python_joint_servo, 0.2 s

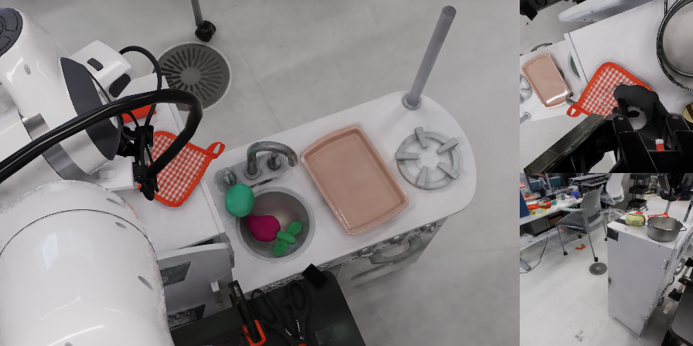R joints 8 3 -6 -126 -14 125 27, 521 -24 128, -7 -21 -98, 28 94 -22, 26. Camera 96 -65 1054, 35 -13 -93, -34 -94 0
arm.servo_j([0.139, 0.053, -0.105, -2.200, -0.239, 2.181, 0.466])
arm.gripper.move(0.026)

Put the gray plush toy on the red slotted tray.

arm.servo_j([0.076, 0.119, -0.141, -2.206, -0.259, 2.338, 0.090])
arm.gripper.move(0.000)
